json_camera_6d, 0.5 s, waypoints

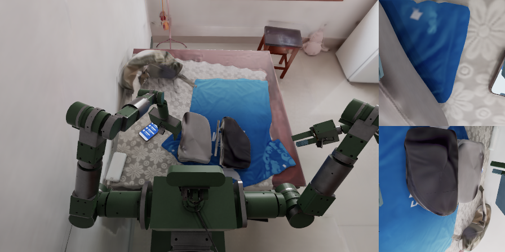R 485 68 933, -80 32 50, -59 -36 -72, 82. L -109 39 1063, 2 53 85, -85 -44 29, 86. Camera 1073, 2 -48 -88
{"right": {"position": [0.485, 0.068, 0.933], "rotation": [0.050, 0.878, -0.476, -0.595, -0.356, -0.721], "gripper": 0.082}, "left": {"position": [-0.109, 0.039, 1.063], "rotation": [-0.528, 0.724, -0.445, -0.849, -0.440, 0.292], "gripper": 0.086}}

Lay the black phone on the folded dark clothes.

{"right": {"position": [0.485, 0.068, 0.933], "rotation": [0.051, 0.878, -0.475, -0.595, -0.355, -0.721], "gripper": 0.082}, "left": {"position": [-0.231, -0.015, 1.089], "rotation": [-0.695, 0.695, -0.186, -0.711, -0.623, 0.326], "gripper": 0.086}}
